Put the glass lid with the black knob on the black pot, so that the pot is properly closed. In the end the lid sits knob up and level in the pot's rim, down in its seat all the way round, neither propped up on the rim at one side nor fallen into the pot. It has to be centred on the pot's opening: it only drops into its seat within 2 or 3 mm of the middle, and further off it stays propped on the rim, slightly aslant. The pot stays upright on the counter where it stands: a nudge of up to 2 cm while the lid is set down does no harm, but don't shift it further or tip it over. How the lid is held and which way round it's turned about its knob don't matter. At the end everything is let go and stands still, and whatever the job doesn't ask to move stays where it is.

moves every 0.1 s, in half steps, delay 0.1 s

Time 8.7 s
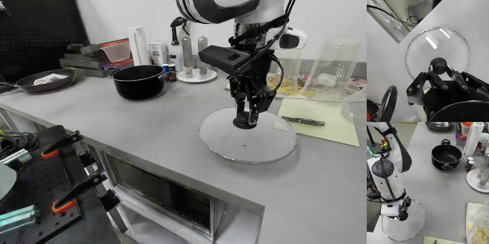C532 R534561350500600501463499593046e442426326

R422392557496478501490
R413410563496478501490
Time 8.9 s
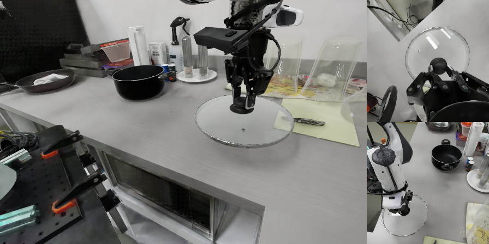C532 R532553354500600501459499591046e437422326

R414420564496480500490
R417428561496482500490
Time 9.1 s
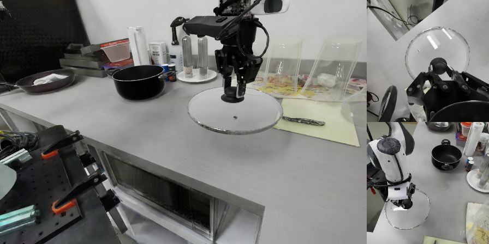C532 R526549360500600501453499588046e433420326

R437444536496490500490
R439452535496492500490
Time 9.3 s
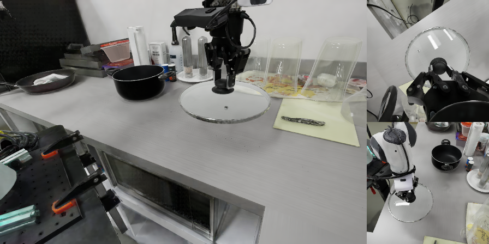C532 R521545366500600502448498585046e429417326

R438456538496492500490
R431458549495490498490
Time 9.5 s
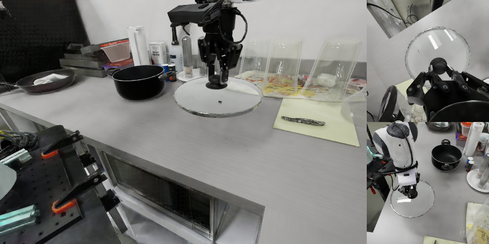C532 R518544370499600502445498583046e427416326

R444460537495492498490
R441462541495492498490
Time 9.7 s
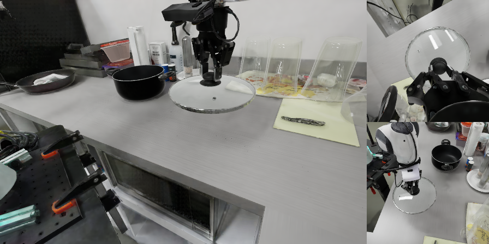C532 R514543374499600502442498581046e425416326

R438462544495492498490
R433464553495490498490
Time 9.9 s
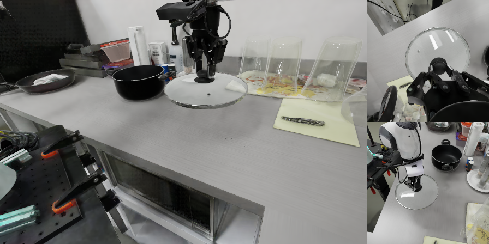C532 R511543379499600502439498579046e424415327

R444466537495494498490
R443468540495494498490
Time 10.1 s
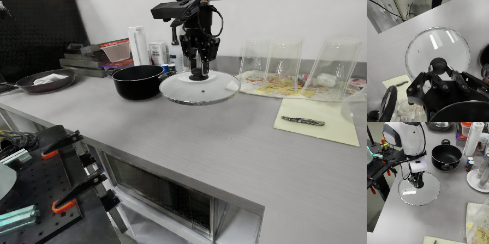C532 R507542384499600502436498577046e423415327

R443470542495492498490
R436470549494490496490
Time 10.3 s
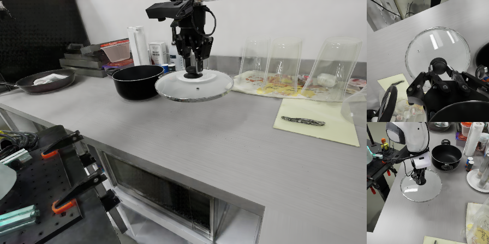C532 R503542388499600502434498575046e422414328

R448470536494494496490
R445470539494494496490
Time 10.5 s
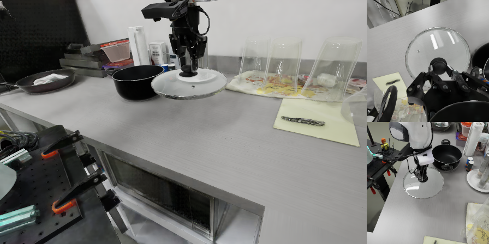C532 R499542393499600502431498572046e421414329

R443470542494492496490
R440470550496490495490
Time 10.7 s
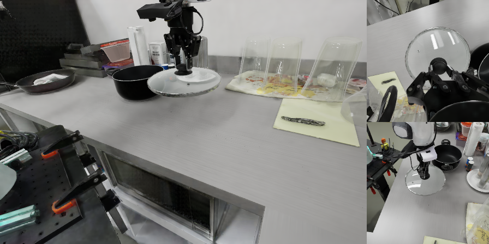C532 R494542398499600502428498570046e420414330

R452470536497494497490
R452470541496494495490
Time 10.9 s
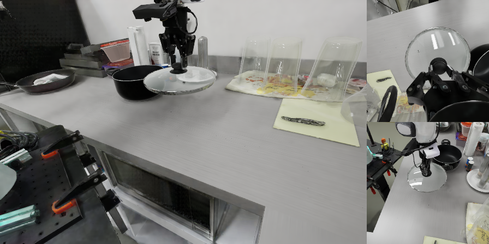C532 R491542402498600502426498568046e419414331

R451470543496492495490
R444470555496490495490
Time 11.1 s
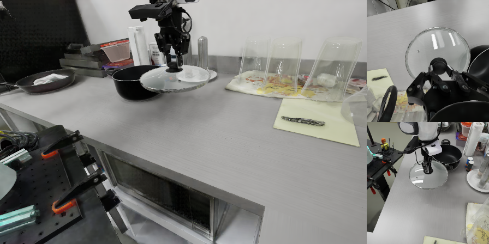C532 R487542406498600502424497565046e418414332

R457472543496494495490
R456472547494494496490
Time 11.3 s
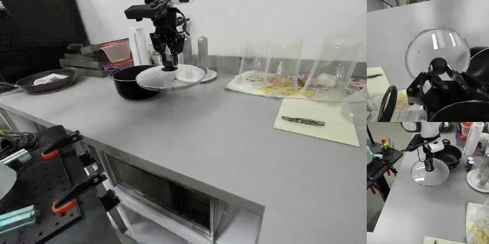C532 R483542410498600502422497562046e417414333

R458474551494492496490
R453476562494490496490
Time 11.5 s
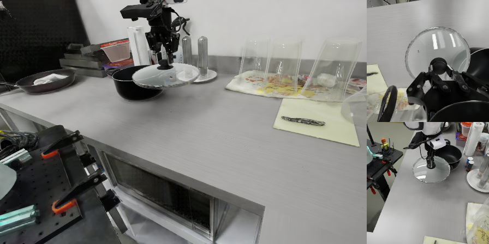C532 R479541414498600502420497560046e416414334

R465478548494494496490
R463480553494494496490
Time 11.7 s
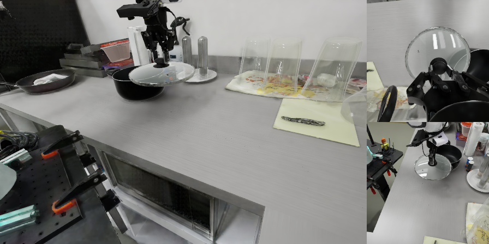C532 R475540418498600502418497557046e416414335

R462482556494492496490
R457482565496490495490
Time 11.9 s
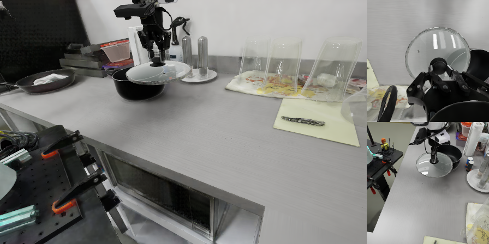C532 R472540423498600502416497554046e415415336

R467482552495494493490
R466482555495494493490
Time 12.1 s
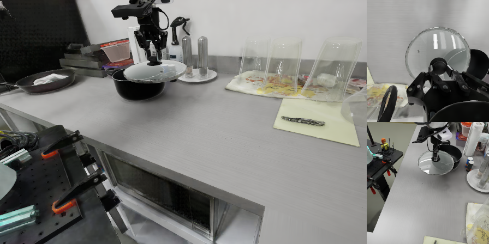C532 R468540427498600502414497551046e415416338

R463482558493492494490
R456480567494490496490
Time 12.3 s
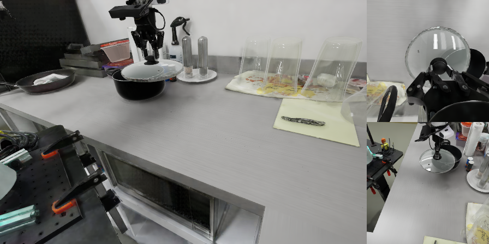C532 R464541431498600502413497549046e415416340

R468480554494494496490
R466482556496494495490
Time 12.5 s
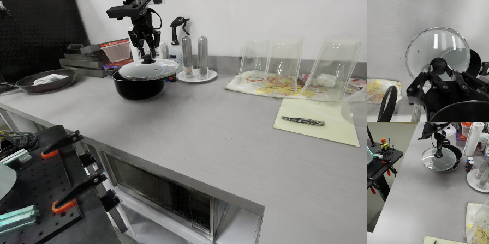C532 R460540436498600502411497545046e415417342

R465482559495492493490
R458482568495490493490
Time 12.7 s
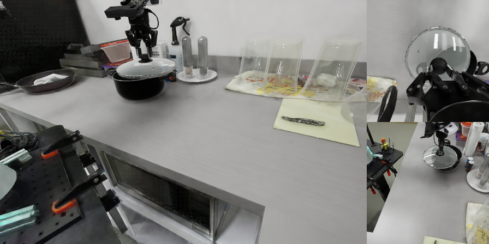C532 R457540440497600502410497543046e415418344

R468482554495494493490
R465484557495494493490
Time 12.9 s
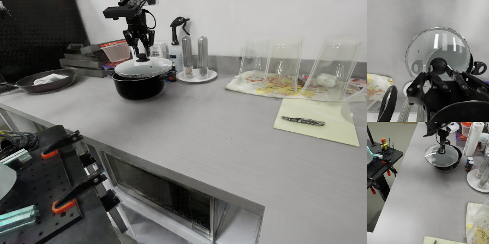C532 R453540445498600502408497539046e415420346

R468486556495494493490
R470486555495494493490
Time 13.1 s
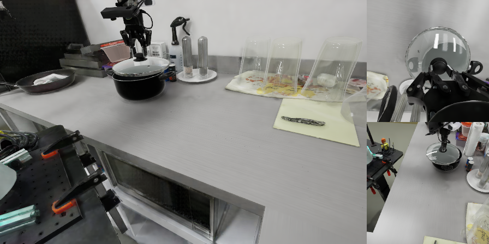C532 R450541449498600502407497536046e415421348

R473486552495496493490
R481484540495498493490
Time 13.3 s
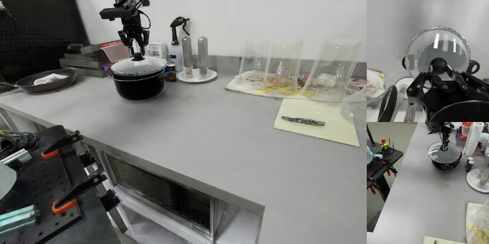C532 R447541453498600502406497534046e415422350

R489488532495498493490
R493490525495500493490
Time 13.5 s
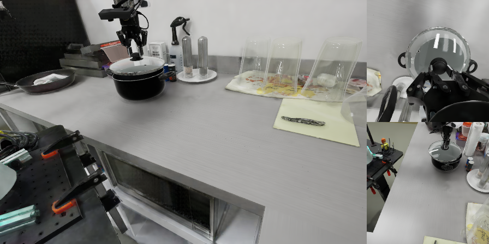C532 R444542456497600502405497532046e415424352

R496492521495500493490
R497492519495500493490
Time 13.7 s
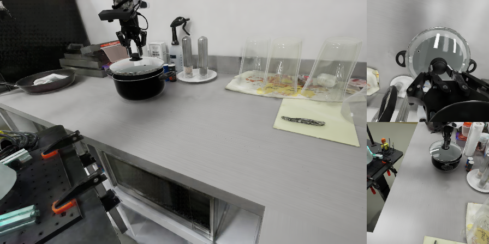C532 R443542458497600502405497530046e415425353

R496490517495500493490
R496490517495500493490
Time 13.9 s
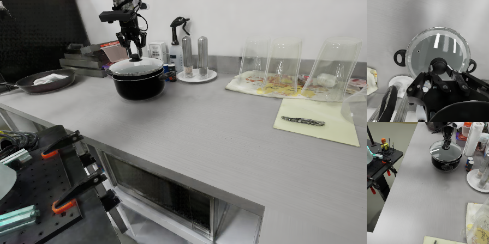C532 R442543459497600502405497530046e415426354

R496488517495500493490
R497488514495500493490
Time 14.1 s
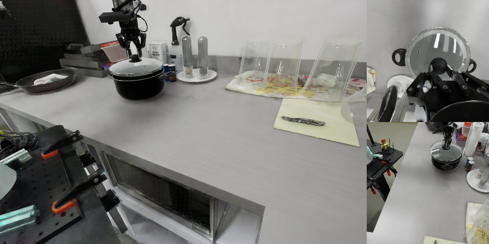C532 R442544460497600502404497529046e415427355

R500484511497502493490
R504482505497502493490
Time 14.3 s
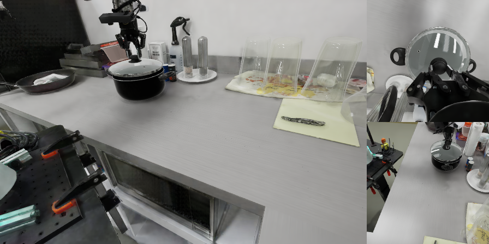C532 R441545461497600501404497528046e415427356

R505478502497504493490
R505478502497504493490
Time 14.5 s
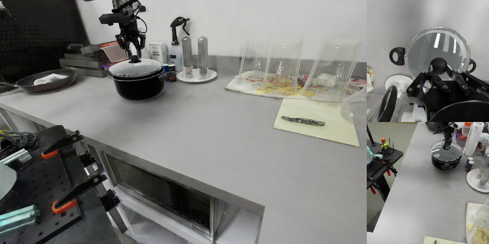C532 R441545461497600501404497528046e415427356

R505478502497504493490
R504480500497504493490
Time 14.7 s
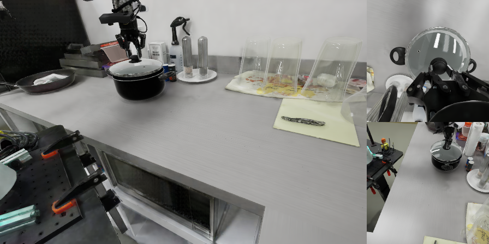C532 R441545462498600501404498528046e415427356

R502484499498502494490
R500490496
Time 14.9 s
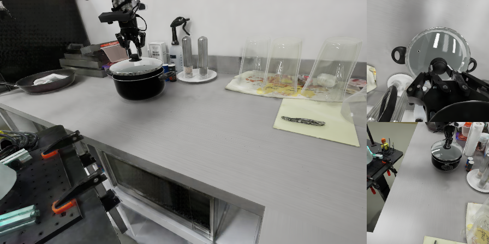C532 R441543462500600501404500529046e415427357

R501494493
R503496492
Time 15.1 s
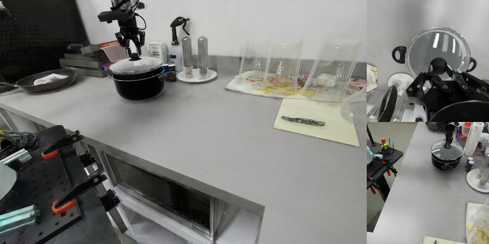C532 R441543462500600500404500529046e415427357

R504498494
R502498495
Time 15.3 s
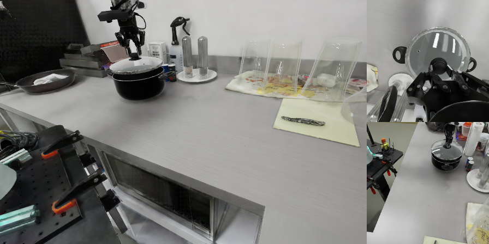C532 R441543462500600500404500529046e414427357

R500500496
R499500496
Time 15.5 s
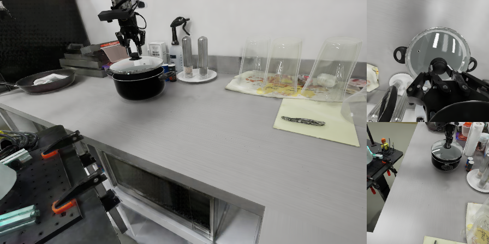C532 R442542462501600500404501530046e414427356

R496502495
R497502497
R499500496
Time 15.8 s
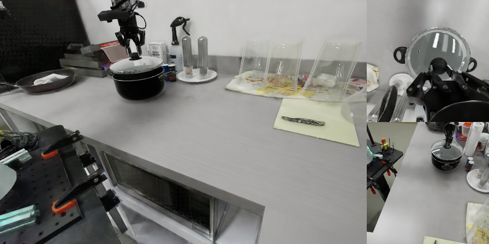C532 R442542462501600500404501529046e414427356

hold
hold
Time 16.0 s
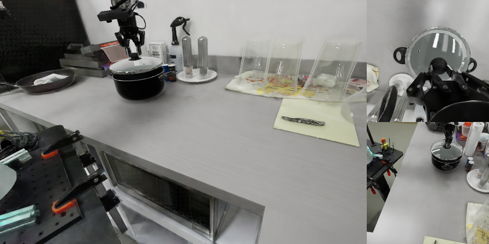C532 R441542461501600500404501529046e414427356

hold
hold
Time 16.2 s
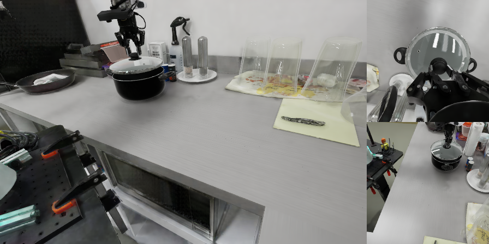C532 R441542461501600500404501529046e414427356

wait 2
R501512508497500503490
R503522512493500505490
R503532514491500506490
R504540516491500506490
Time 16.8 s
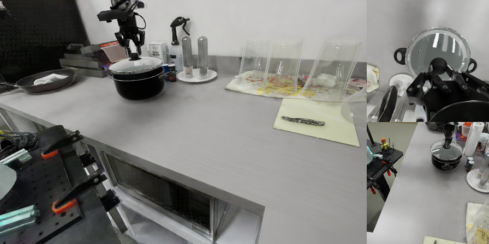C532 R441543461500600499404501529046e414427356

R503540518493500505490
R503538518495500504490
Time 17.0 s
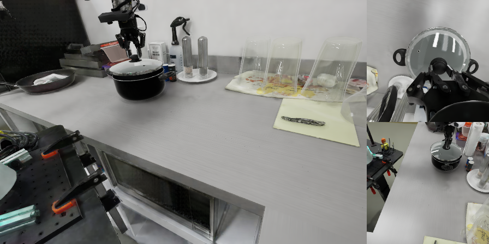C532 R442545461500600497405501530046e415428357

R503530518
R504522520
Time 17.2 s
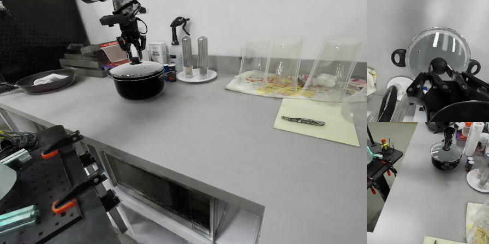C532 R442547461499600496405500530046e415430359

R504516520
R504512520
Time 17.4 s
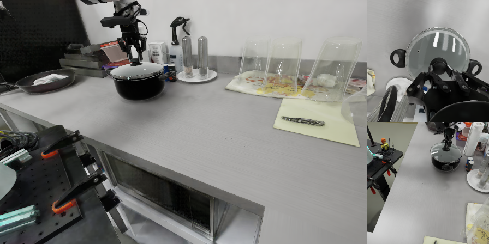C532 R442548461499600496405500530046e416430359

R504512522
R504512522
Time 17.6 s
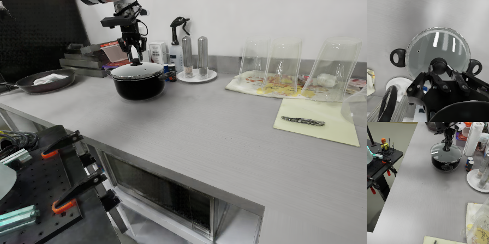C532 R442549461499600496405500530046e416431360

R504514520501498502490
R502518516
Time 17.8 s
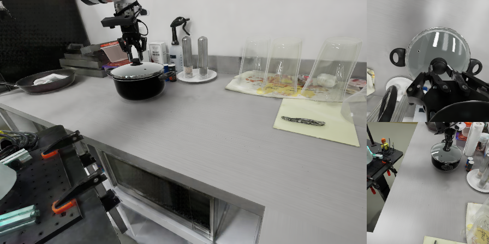C532 R442549462499600496405500530046e416431360

R503520514503498501490
R503520512
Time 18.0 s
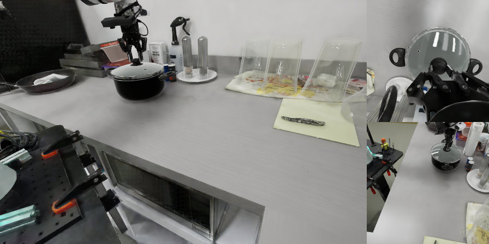C532 R442549462499600496405500530046e416431360

R503522512
R501524508
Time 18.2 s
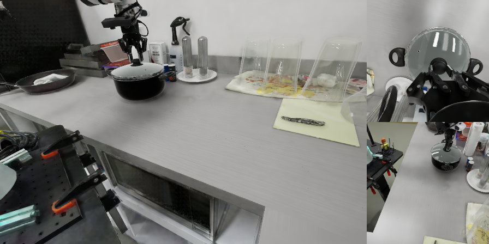C532 R442549462499600497405500530046e416431360

R501522508
R501518508
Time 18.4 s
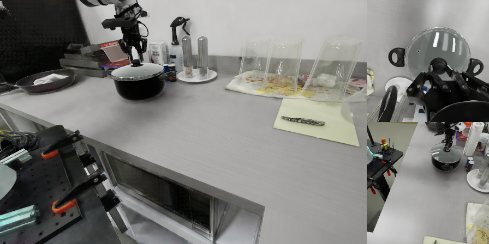C532 R442550462499600497405500530046e416431360

R501518508
R501518508
R501518508
R501518508
R501518508
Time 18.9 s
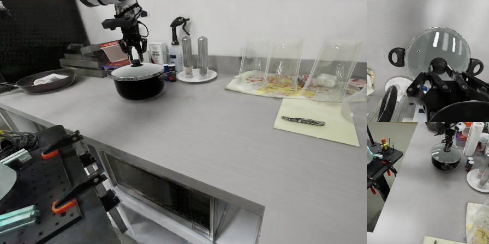C532 R442550462499600497405500530046e416431360

R500516506
R501510504
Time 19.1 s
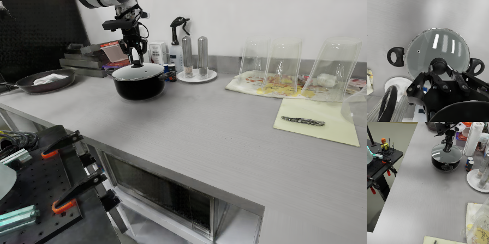C532 R442551463499600498404500530046e416432361

R501508504
R501508504
R501508504
R501508504
